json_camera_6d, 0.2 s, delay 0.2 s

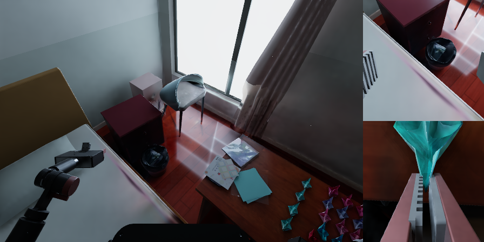R 436 529 650, 4 65 76, 76 47 -44, 4. L -392 137 788, 1 -9 100, 100 -2 -1, 70. Base. Camera 881, 0 -69 -72
{"right": {"position": [0.436, 0.529, 0.650], "rotation": [0.646, -0.597, 0.477, 0.763, 0.474, -0.440], "gripper": 0.004}, "left": {"position": [-0.392, 0.137, 0.788], "rotation": [-0.024, -0.996, -0.088, 1.000, -0.024, -0.008], "gripper": 0.070}, "base": [0.000, 0.000, 0.000]}

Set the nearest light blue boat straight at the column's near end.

{"right": {"position": [0.438, 0.499, 0.620], "rotation": [0.644, -0.600, 0.475, 0.764, 0.472, -0.440], "gripper": 0.002}, "left": {"position": [-0.392, 0.137, 0.788], "rotation": [-0.025, -0.996, -0.089, 1.000, -0.024, -0.007], "gripper": 0.070}, "base": [0.000, 0.000, 0.000]}
